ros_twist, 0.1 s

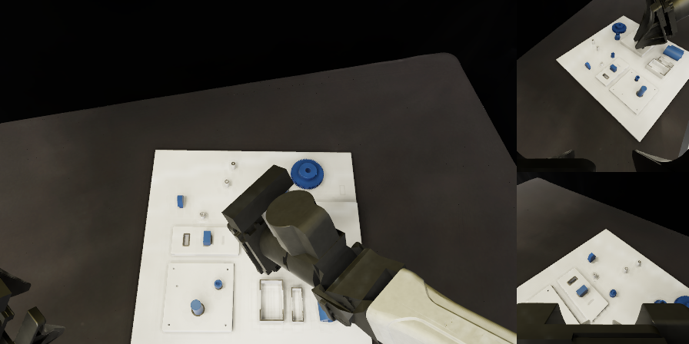R 353 -43 96, 69 41 -60, 52 -85 2, 29. L 298 252 170, 38 -62 -69, -86 -52 0, 74. Camera 141 20 744, 44 -14 -89, -25 -97 3

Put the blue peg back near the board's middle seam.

right_twist: {linear: {x: -0.101, y: 0.104, z: 0.003}, angular: {x: -0.12, y: 0.19, z: 0.34}}
right_gripper: {position: 0.028}
left_twist: {linear: {x: 0.000, y: 0.000, z: 0.000}, angular: {x: 0.00, y: 0.00, z: 0.00}}
left_gripper: {position: 0.074}
